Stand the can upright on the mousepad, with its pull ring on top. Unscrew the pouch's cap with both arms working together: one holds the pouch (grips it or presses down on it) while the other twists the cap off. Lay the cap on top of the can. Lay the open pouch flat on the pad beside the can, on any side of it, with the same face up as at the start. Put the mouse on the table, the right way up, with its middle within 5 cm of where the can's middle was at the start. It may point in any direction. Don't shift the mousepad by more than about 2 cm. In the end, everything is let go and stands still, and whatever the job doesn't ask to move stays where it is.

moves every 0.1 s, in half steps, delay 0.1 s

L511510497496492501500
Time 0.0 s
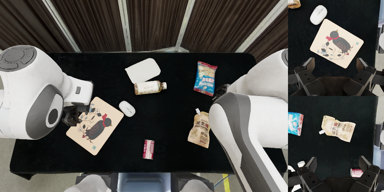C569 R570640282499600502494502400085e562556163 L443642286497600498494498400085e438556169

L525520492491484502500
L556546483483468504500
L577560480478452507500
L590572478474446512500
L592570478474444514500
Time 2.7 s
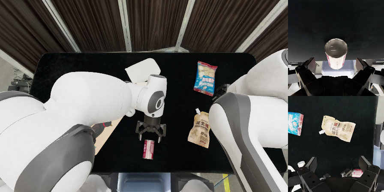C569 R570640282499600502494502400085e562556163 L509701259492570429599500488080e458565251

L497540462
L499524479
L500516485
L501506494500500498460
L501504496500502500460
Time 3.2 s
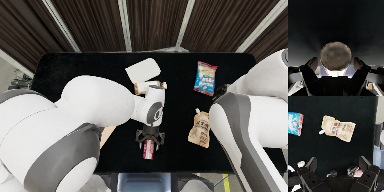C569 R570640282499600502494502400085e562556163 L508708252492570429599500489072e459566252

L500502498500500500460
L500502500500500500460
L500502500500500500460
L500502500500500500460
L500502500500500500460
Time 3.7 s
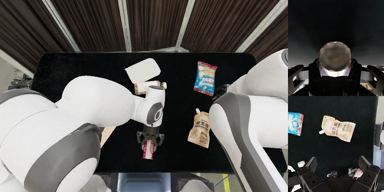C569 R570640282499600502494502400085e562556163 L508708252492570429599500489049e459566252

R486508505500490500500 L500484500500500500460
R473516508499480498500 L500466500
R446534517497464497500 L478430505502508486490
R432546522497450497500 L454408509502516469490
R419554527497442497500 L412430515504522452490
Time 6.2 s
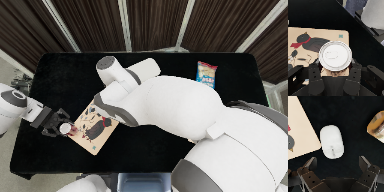C569 R480696307513598485577499564085e539566243 L410695274561571465451499413049e418557235

R475512508496484499500 L505518505
R492504506498492500500 L497500503
L498496501
L501496502
L501496502
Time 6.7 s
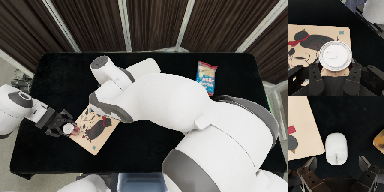C569 R476698309514598485570501571085e536569247 L411699274561571464450499413049e417559239

L501496502
L501496502
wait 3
R503518497 L500504500
R503536495 L500510500
R506556491500498500494 L500512500
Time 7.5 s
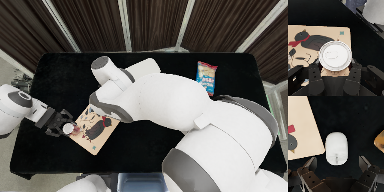C569 R476700308514598484570502571085e536570247 L411699275561571465450500413049e417559239

R508562494502498499494 L500510500
R505544495502500499495 L500504502500500500527
R502526499 L500502502500500500527
R501506502502500500460 L500504500500500500527
R501502502502500500460 L500504500500500500521
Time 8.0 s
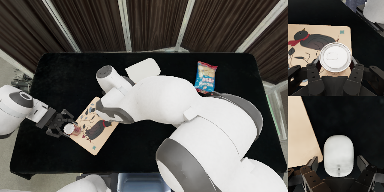C569 R477711306515598484570502572079e534574251 L411700275561571464450500413060e416559240

R502502500502500500460 L500504500500500500513
R501502502502498500460 L500502500500500502505
R501500502502498500460
R502500500500500498460
R500500500500500498460
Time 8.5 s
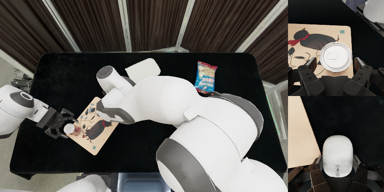C569 R477711306514598484569501572057e534574251 L411701275561571464450499413077e416560240

R500500500500500500460
R500482500 L493488502
R500464500 L486478507
R513436472500514500490 L480458514
R526422445502528500490 L477448517
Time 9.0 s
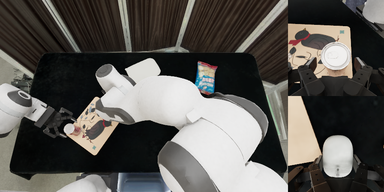C569 R478707306514598485571501570057e536571248 L409698276560571465450499413077e417559238

R550450408503544503490 L482440522
R561482390503556503490 L487436526500504500500
R565508380501558502490 L530456526502508500500
R560504385501558502490 L570478526502510500500
R557498389501558502490 L598500521500510502496
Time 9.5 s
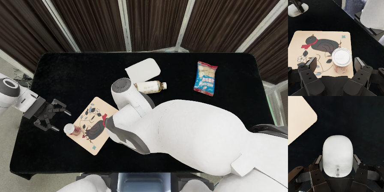C569 R492699281506598482595500530057e545556229 L410684282559572463447500415077e421556234

R562500388500558502490 L590506519501508502500
R556510393498556501490 L582504517502508500494
R553514398498552501490 L585506515502508500500
R531534434500534502490 L588510518501510502500
R516548463500518502490 L590510519501510502500
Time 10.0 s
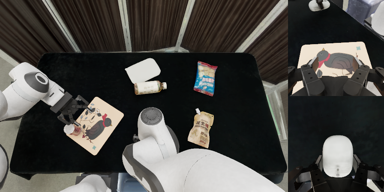C569 R507701254496598480598500480057e552549210 L434685286554573458439500421070e428554234

R498544493500508502490 L589508516502508500500
R496530501 L587510516502508500500
R495512505 L587512516502508500495
R496512499 L590512519500510500495
R496512499 L590510521500510500495
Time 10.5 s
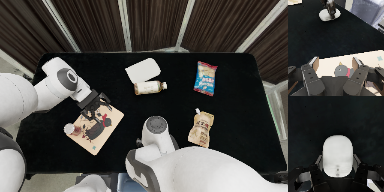C569 R509710251494598480597501474057e549551215 L457688290549574454431500427066e434554236

R496508501 L588510520500508502500
R496502501500498500521 L588508520502508500500
R496500501500498500521 L588508518502510500500
R496480499498500500521 L588510520500508500500
R496460501498500500515 L588512518500508500500
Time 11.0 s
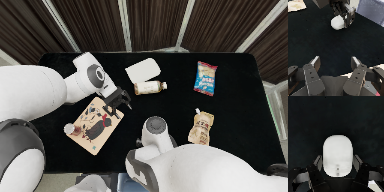C569 R508711251494598480597501475067e549551215 L481690295544575451425500434063e440557243

R518424511497516505505 L588512518500508500494
R542408521493532513500 L588508518500510500494
R573426531486546521500 L590508521500510500494
R579454539481556524500 L587510522500510502500
R584478544476556523500 L586512520498510501500
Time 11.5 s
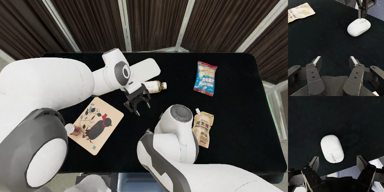C569 R518693257478595478585508448076e561548197 L504693299539576447419500441056e446563251

R579476545474554522500 L588510520498510500500
R575470546469554523495 L586510520498510500500
R577474544467554523495 L586508520500510502500
R581476545462550521494 L588508518500510502495
R579474547459548523500 L590508519500510500495
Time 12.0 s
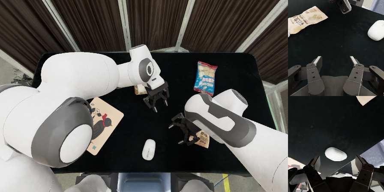C569 R540687268446580474544501410071e567548204 L528695303533576444414500449055e454573261

R580472549455544522500 L586510518498510500494
R583472548455544522500 L586510520498510501500
R581472547451540521500 L588510520498510501500
R580472549449536522500 L588508520498510501500
R580472551445532523494 L584508519498510500500
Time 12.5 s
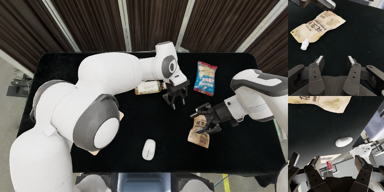C569 R560681278423558474508469405069e574553225 L549697307529576441410500456048e464585268

R582474552445530523494 L581508521498510500500
R582472550445526521493 L570508516498508501500
R580470549445524521500 L561506513500508502500
R567474544452516519500 L544504513500506500495
R555482535461512517500 L536502511498504501495
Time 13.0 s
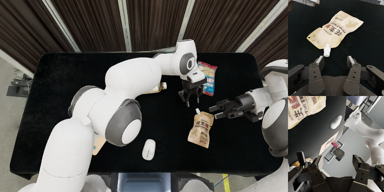C569 R583674291406526476495422438061e588570249 L570700311524575438407500464047e477603272

R533486523475506510500 L525504508
R521488516486504507500 L521504505500504500500
R506492508495500503500 L510500502
R501496504
L496502501
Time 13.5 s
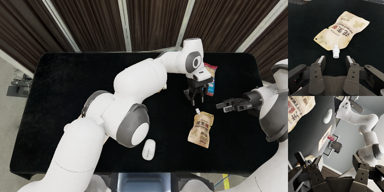C569 R590671295404515477498412452061e594579255 L575700312522575437406500467043e482612272

hold
hold
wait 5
L505512489
L510524478
L515540465500500500493
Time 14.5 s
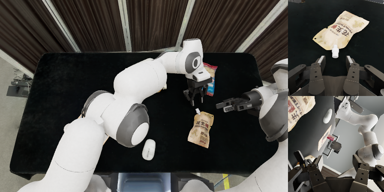C569 R590671295404515477498412452061e595579256 L575702311522575437406499467043e482612272

L516542461500500500493
L511530474500498500493
L506518485
L501506496500500500465
L500502498500500500466
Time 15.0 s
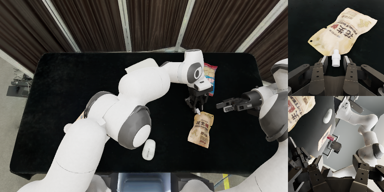C569 R590671295404515477498412452061e595579256 L578710304522575437406499466032e483612271

L500500500500500500469
L500500500500500500478
L500500500500500500482
L500500500500500500482
L500480500500500500482
L500462500
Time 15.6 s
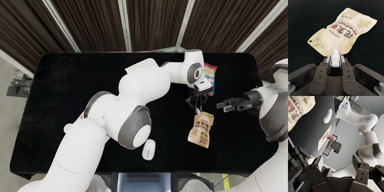C569 R590671295404515477498412452061e595579256 L579709304522575437406499467018e482609271

L480418497504494499490
L461392492509490498490
L431396487516482496490
L444444486511486497490
L431460480514480493490
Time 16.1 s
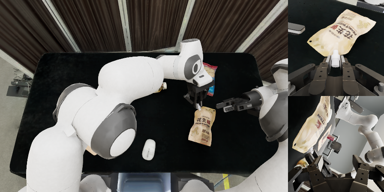C569 R590671295404515477498412452061e594579255 L570688304528579446409504459018e472586264

R481506495 L416452483521472491490
R461510490 L379426480530466489490
R417522479 L361436469528466488490
R388528471 L377462473527466484490
R370534467 L382492478525468484490
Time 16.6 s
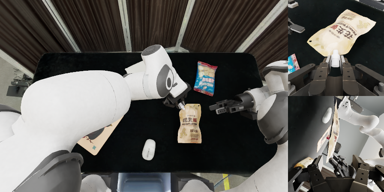C569 R579674292404514476499412452061e591576255 L544675300547584473424523439018e455558239

R374534468 L378500477524470486490
R400528472 L400504481519476488490
R417522477 L419504486517480490490
R450514487 L452500492510486492490
R467510492 L468500496508492494490
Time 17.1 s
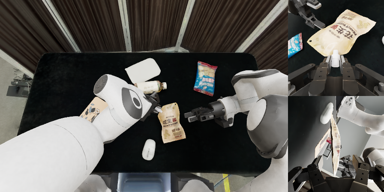C569 R552681286404514476499412452061e581570252 L517676296558581501443541429018e451549214

R489504495 L490498498
R497500497
L502496500
L502496500
hold
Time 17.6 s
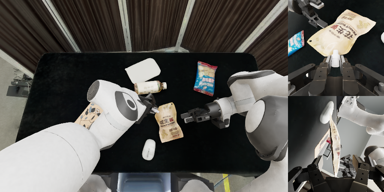C569 R549681285404514476499412452061e580569252 L514676295560580504445544429018e450549212

hold
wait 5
R489502495500500500496
R479504495
R455508491504500501489
R443512490506500500492
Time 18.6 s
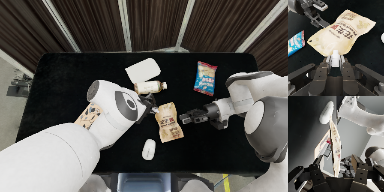C569 R546682284404515477499413451056e579568251 L514675295560580504445544429018e450549211

R446510486504500499489
R457508489504502501500
R476504496504502501495
R484504498
R489500501500500500460
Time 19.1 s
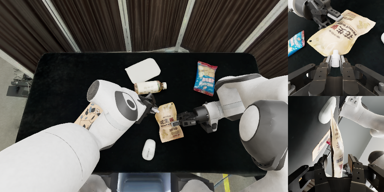C569 R535684281404515477499415448043e575567250 L514675295560580504445544429018e450549211

R493498502500500500460
R500500500500500500461
R500500500500500500469
R500500500500500500479
R500500500500500500486
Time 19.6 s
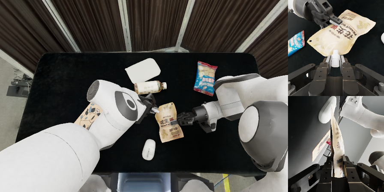C569 R534684281404516477498415448014e575567250 L514675295560580504445544429018e450549211

R500498500500500502486
R500498500500500502487 L500500502493498504490
L500500502488496507490
L499500504476494514490
L501502504466490518490
L500502506461490523490
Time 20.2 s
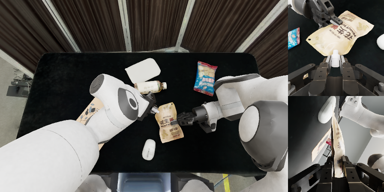C569 R534684281404515477499414448013e575567250 L514675295556583499446535423018e450549212

L500502506461490523490
L501502504459488525490
L500502506459488525490
L500502506459490525490
L500500506459490523490
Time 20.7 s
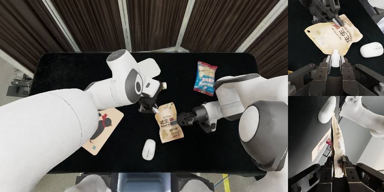C569 R534684281404515477499415448013e575567250 L515675295538587469454488412018e449552227

L499502506459490523490
L499502506461490523490
L499502506461490525490
L500502506461490525490
L498502508459490523490
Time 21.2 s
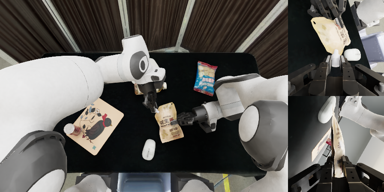C569 R534684281404515477499415448013e575567250 L515675296525577441471448420018e449560246

L496502509459490523490
L491500510459490523490
L491500510461490523490
L494500509466490520490
L494500509471492515490
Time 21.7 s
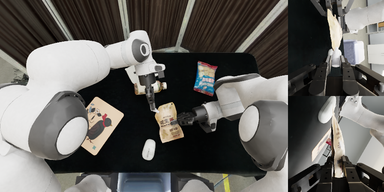C569 R534684281404515477499415448013e575567250 L513675297519555419493418443018e450573263

L497500505481494510490
L499502506488498505490
hold
hold
hold
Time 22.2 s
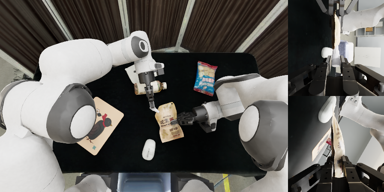C569 R534684281404515477499415448013e575567250 L512675298519545413500411454018e450580269

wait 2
L488498507
L476494513
L445488523499498504490
L423484526500500508490
R483502502497502497490 L397486507502498523490
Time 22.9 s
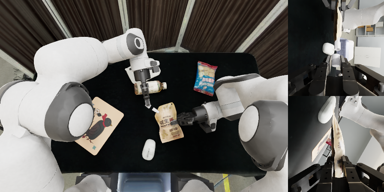C569 R534684281404515477499414448013e574567250 L505674302518546413503411454018e448579268

R464504503495506495490 L388492484503498536490
R420508505490510489490 L382498460507496545490
R389512505484514483490 L379504457510494550490
R370514506482516483490 L377506456512492550490
R370514508482518483490 L377506454512492550490
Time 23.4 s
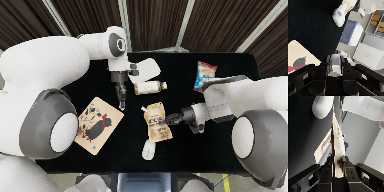C569 R517686282404521483488410457013e568563247 L473672297502555416538422450018e444568258

R375514512482520483490 L379508455516492550490
R375514512482520483490 L377508454517490548490
R374512509481520485490 L377506454519488548490
R374514509481520485490 L375506456521488547490
R375514512483520487490 L379508457524490545490
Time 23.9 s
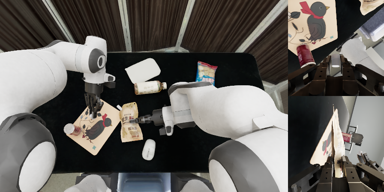C569 R483690283406533494469407478013e554560241 L440673286483563424573457447018e441557243

R373514513483520487490 L379506455524490543490
R375518512483522487490 L391518460523490539490
R380520511485522488490 L402528465522490535490
R394524512486518490490 L444542477514494520490
R404530513489514493490 L476550488504498507490
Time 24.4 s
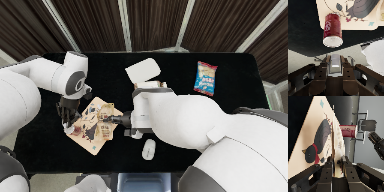C569 R451693285410542504458409499013e541563240 L411678277466568436587497451018e438552230

R434536514495508497490 L498540500
R454538509 L500528500
R478528507 L502506500
R484516506
R491504502
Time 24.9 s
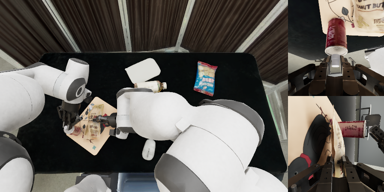C569 R437701287411544507456410504013e532571246 L410685276465568436587499451018e438553234

hold
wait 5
R500506500 L500506500
R500512500 L500512500
R500512500498502500490 L500514502
R500508502 L500512502
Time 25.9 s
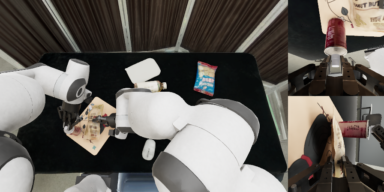C569 R436702286411545507455411504013e532572247 L410685276465568436587499451018e438553234

R500502502500500500532 L500504502502500500520
R500502500500500500532 L500502502502500500520
R500502500500500500531 L498502501500500498520
R502500500500500500523 L498502500500500498512
R511500499500500500514 L498490501
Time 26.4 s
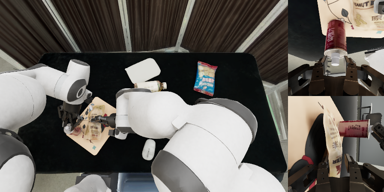C569 R436703287411545507455411505035e532573248 L410686276465569436587499451036e438554234

R521500499500500500506 L500478500
R547500495 L505446505
R566498494 L509422513
R579484491 L519416530
R579468489 L525426539
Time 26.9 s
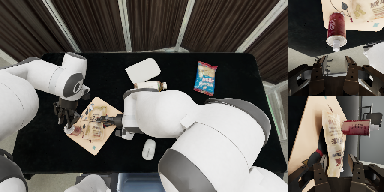C569 R446703286411545508455411505045e535570246 L411675278465569437587500451038e438551229

R560448491 L521458532
R542438490 L511474521
R520452493 L502492507
R514472493
R509496496
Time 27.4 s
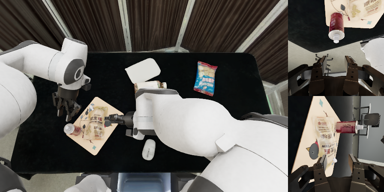C569 R458691285411545508456411505045e544560237 L414665284465569437587500451038e439551227

R505502497
hold
R501500496
hold
hold
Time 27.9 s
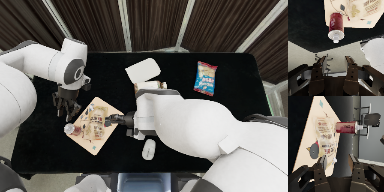C569 R458691285411545508455411505045e544559236 L414665284465569436587499451038e439551227

hold
hold
hold
hold
hold
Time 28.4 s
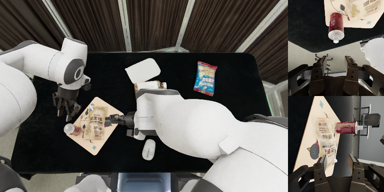C569 R459691285411545507455411505045e544559236 L414665284465569436587499451038e439551227

hold
hold
hold
hold
hold
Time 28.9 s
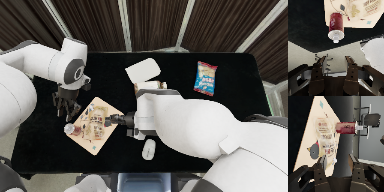C569 R459691285411545507455411505045e544559236 L414665284465569436587499451038e439551227

done
